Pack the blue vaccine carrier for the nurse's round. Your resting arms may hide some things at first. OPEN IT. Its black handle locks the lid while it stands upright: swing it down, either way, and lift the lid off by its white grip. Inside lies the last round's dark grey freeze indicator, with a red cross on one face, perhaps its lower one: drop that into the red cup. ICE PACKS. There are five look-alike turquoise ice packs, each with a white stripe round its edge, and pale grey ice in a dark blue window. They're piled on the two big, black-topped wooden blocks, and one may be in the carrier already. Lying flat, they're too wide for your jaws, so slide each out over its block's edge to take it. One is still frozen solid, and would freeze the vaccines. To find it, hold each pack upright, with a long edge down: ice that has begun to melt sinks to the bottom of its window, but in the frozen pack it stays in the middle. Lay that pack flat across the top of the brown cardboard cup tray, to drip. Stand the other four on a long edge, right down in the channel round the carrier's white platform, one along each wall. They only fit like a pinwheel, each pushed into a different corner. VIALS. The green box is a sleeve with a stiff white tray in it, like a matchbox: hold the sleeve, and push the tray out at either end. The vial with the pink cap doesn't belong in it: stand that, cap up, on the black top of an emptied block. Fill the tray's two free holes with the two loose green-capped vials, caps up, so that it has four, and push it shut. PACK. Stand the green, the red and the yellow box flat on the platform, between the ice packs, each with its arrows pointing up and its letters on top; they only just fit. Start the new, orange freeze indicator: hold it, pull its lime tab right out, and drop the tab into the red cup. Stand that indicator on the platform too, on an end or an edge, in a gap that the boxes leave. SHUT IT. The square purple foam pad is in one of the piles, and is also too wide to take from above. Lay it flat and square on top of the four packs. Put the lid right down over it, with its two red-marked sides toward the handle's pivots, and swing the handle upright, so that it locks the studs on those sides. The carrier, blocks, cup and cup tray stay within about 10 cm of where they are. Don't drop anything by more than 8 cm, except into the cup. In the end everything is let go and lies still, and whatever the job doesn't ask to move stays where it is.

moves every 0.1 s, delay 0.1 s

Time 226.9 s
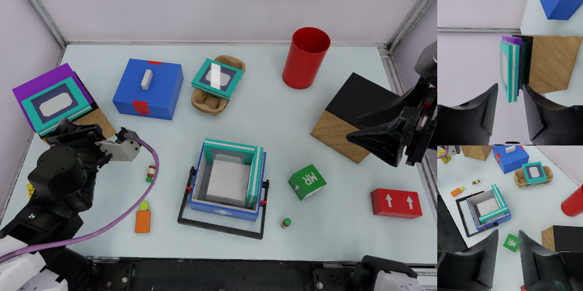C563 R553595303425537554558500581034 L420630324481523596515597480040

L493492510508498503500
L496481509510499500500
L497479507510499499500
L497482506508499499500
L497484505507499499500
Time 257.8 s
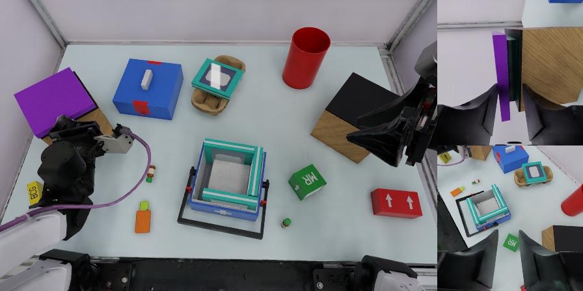C563 R553596303425538554558500581034 L410640334477518596510598484038

L501490506
L501490506
L501490506
L501490506
L501491505
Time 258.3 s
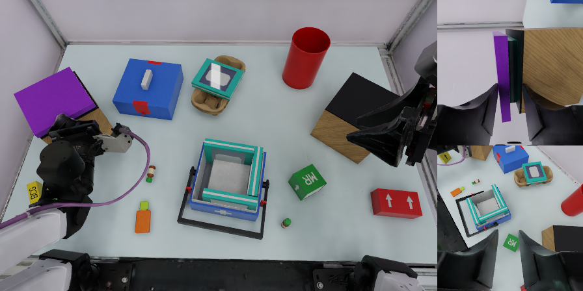C563 R553596303425538554558500581034 L410639335477517596510598484038

L500495503
L500498501
hold
hold
hold
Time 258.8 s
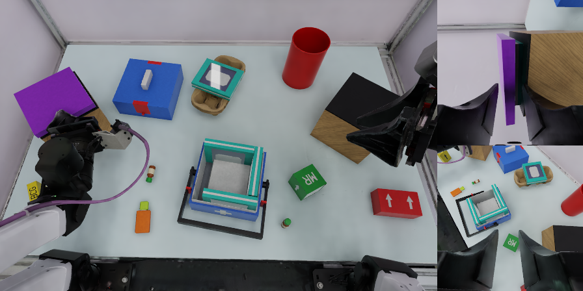C563 R553596303425538554558500581034 L410638336478517596510598485038

L500495501501500500462
L500492502502500500462
L500489501502500500475
L500494499499500499483
L500491498498500499484
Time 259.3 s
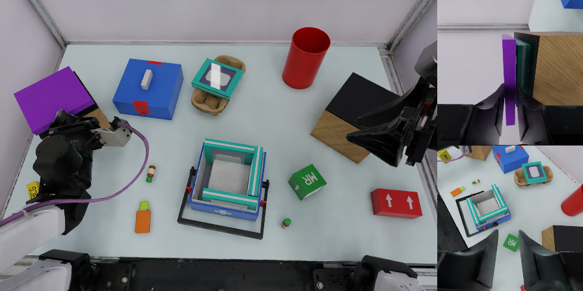C563 R553596303425538554558500581034 L410635337478515596510599487017

L500488499499500499484
L500491498
L500496498
hold
L500498499
